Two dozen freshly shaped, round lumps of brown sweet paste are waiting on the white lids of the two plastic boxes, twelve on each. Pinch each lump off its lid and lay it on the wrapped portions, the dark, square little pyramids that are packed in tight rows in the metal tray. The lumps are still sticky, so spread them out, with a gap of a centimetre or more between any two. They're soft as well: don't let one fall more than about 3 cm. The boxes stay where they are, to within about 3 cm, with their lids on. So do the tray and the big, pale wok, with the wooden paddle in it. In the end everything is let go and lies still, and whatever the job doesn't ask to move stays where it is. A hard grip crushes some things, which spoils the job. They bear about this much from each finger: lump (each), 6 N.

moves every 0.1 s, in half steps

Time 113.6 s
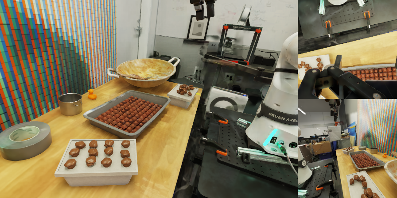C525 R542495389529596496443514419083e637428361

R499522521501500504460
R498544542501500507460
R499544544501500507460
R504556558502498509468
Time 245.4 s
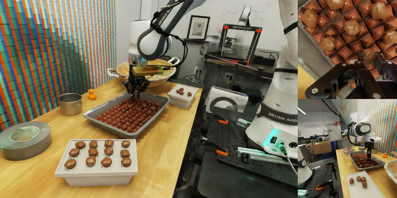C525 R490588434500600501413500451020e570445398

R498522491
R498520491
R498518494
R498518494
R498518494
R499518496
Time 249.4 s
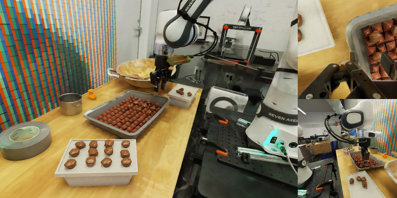C525 R518576441501600499431500428043e591432395

R605472517501482502500
R603472519502482503500
R600472518502482503500
R602474517504482502500
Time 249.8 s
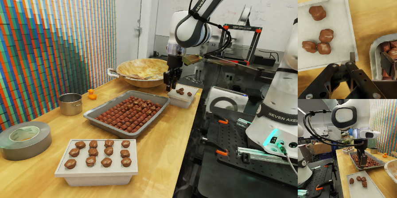C525 R535575444501600498439499421043e599429392

R602476517504482502500
R595478518502482503500
R571478513502486503500
R559484510502488503500
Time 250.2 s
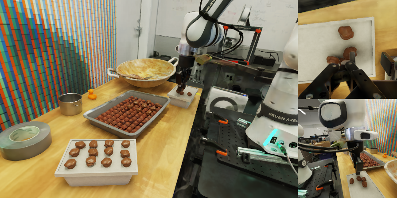C525 R548575447501600498446499416043e605427389

R547488509502490503500
R542492508502492503500
R537494509502492503500
R532492508504494502500
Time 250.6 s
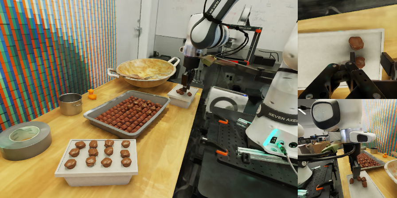C525 R554576448501600499450499414043e606426389

R526490508504496502500
R523488507504496502500
R522486508
R523486510502496503500
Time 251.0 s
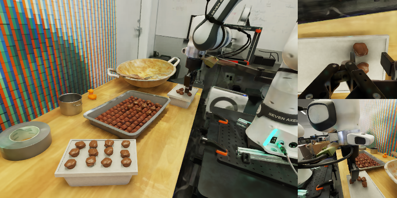C525 R557577448501600499451499413043e607426389

R522486508501496502500
R516484508
R509484505
R504482505
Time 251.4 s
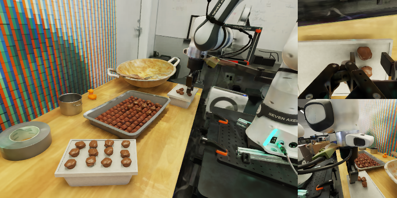C525 R559578449501600498452499412043e607426389

R502482503
R502482503
R502482503
R502484503
R503488500
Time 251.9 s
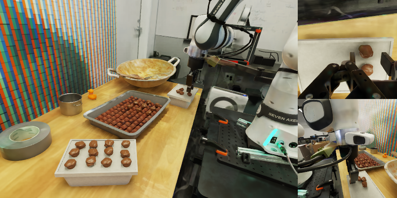C525 R559576450500600499452499412043e609426388

R502492496
R501498494
R501500494
R500502497
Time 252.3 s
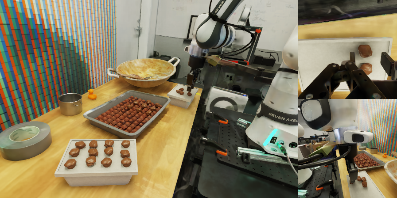C525 R559575449499600500452499412043e610426387

hold
hold
hold
hold
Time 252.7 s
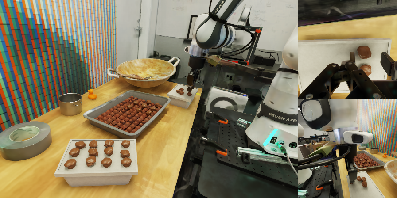C525 R559575449500600499453499412043e610426387

R498500504
R498500504
R498500504
R498500504
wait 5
R497520502503500500500
R492536506504500502500
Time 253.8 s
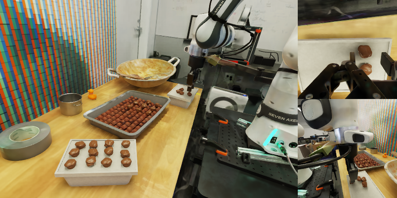C525 R559575449500600499453499412043e609426388

R492548506
R492556506
R497546502
R502532499500502500500
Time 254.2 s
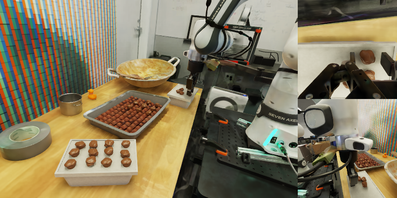C525 R560581449501600499453500412043e605427392

R500518500501502502480
R495508504502502503480
R494504505502502503483
R494504505502502503491
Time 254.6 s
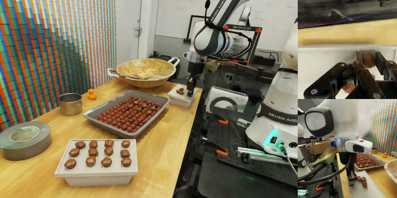C525 R560582449502600499453500412024e604427393

R494504505
R494504505
R494504505
R494504502
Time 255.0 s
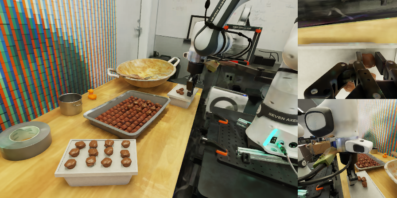C525 R560582449501600500453500412023e604428393

R497504500
R497504500
hold
R498488497
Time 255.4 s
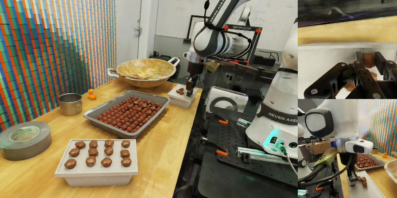C525 R560583450501600500452500412023e604428393

R499472496
R499452496
R500430497
R502436493
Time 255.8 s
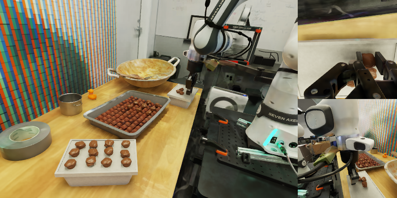C525 R559580451500600500452500412023e605427392

R505446491
R511462489
R513476487
R515482486
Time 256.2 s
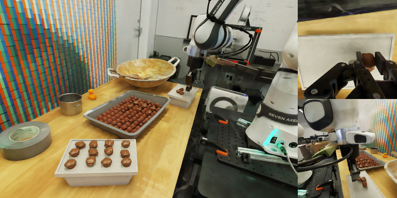C525 R558576451499600501452500412023e608426388

R516484488
R514484489
R511486494
R509492495
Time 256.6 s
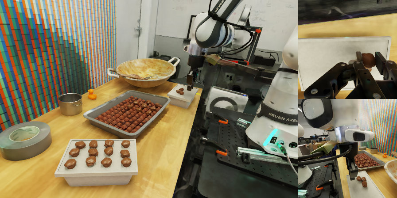C525 R559574449500600500453500412023e610426387

R507496499
R506502501
R502504503
R501504504
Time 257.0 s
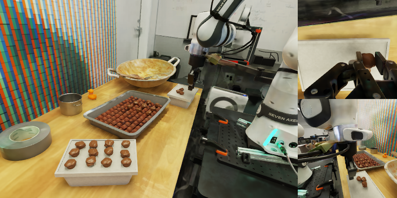C525 R560573449500600500453500412023e611425386

R498504504
R498504504
R498504504
R498504504
R498504504
R497504502
R497504502
R497504502
R497502502
R497502502
R495502504
R495500504
R497500502
hold
